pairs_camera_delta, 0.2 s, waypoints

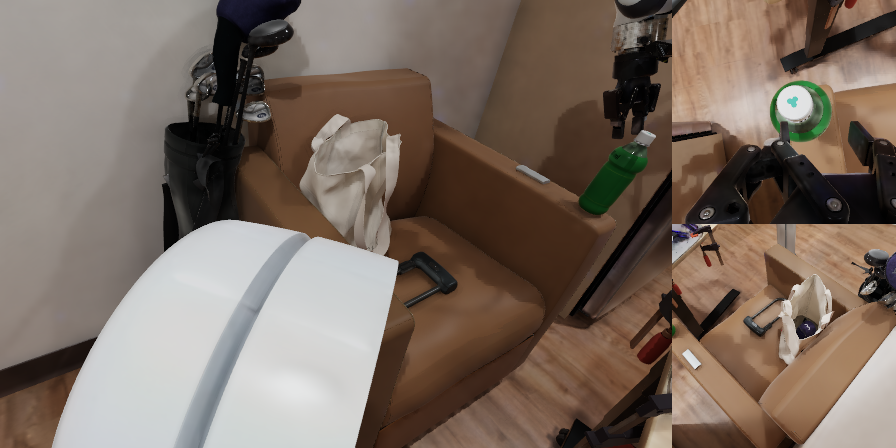R 638 -200 836, 13 94 31, -93 22 -31, 56. Camera 482, 9 -79 -60

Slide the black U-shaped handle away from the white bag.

position x=-1 y=-1 z=-6 rotation rx=+0.3 ry=-1.1 rz=-0.1 grip=+14
